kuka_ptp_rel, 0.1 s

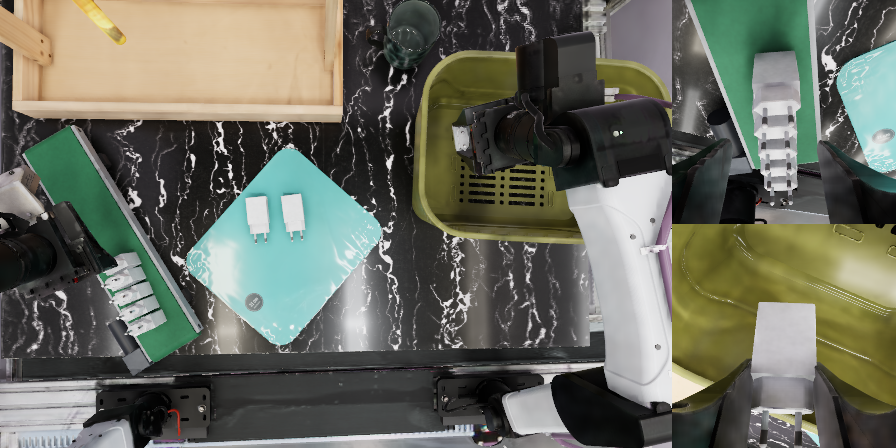R joints 10 118 116 -73 7 86, 444 -215 179, 28 -7 -96, -94 -23 -26, 36. L joints 9 91 78 -71 1 -13, 267 341 156, 12 1 -99, 38 -93 4, 56. Camera 313 0 741, 1 -4 -100, -2 -100 4

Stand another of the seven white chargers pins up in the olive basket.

R: PTP_REL {A1 -0.64, A2 1.67, A3 0.74, A4 -0.30, A5 -0.97, A6 0.94}
R: GRIP(24.8)
